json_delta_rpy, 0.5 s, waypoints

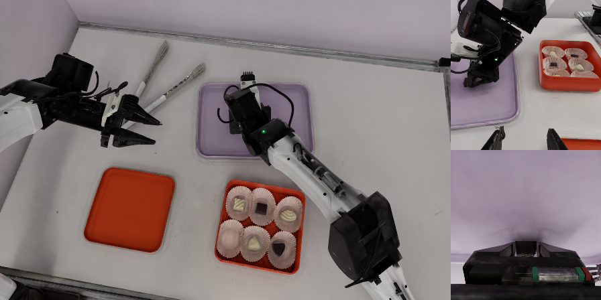R 538 -1 16, 68 15 -72, -22 98 -1, 25. L 377 188 169, 1 -92 -39, -100 -1 0, 35. Camera 131 -14 758, 36 7 -93, 15 -99 -1

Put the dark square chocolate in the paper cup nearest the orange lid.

{"right": {"position": {"x": -57.3, "y": -15.6, "z": 77.6}, "rotation": {"roll": 0.9, "pitch": -1.0, "yaw": -0.6}, "grip": 0.16}, "left": {"position": {"x": -0.8, "y": -0.4, "z": 0.9}, "rotation": {"roll": 0.1, "pitch": 0.1, "yaw": -0.1}}}
